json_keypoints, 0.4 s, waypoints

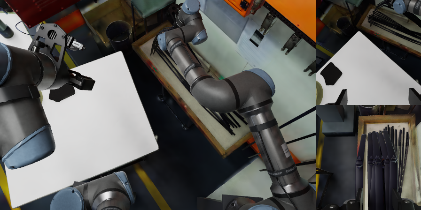R 917 6 563, 25 22 -94, 67 -74 0, 44. L 353 269 1076, 45 1 -89, -30 -94 -16, 88. Camera 75 -6 1607, 36 7 -93, 8 -100 -4
{"right": {"points": [887.5, -20.4, 676.8, 895.4, 29.6, 563.3, 938.4, -18.0, 563.5]}, "left": {"points": [299.2, 267.2, 1183.7, 336.8, 218.0, 1067.6, 369.1, 319.1, 1085.2]}}

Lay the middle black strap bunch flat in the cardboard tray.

{"right": {"points": [830.1, -85.9, 575.3, 848.2, -53.1, 460.6, 864.7, -71.5, 460.6]}, "left": {"points": [299.2, 267.1, 1183.7, 336.7, 217.9, 1067.6, 369.1, 319.0, 1085.1]}}
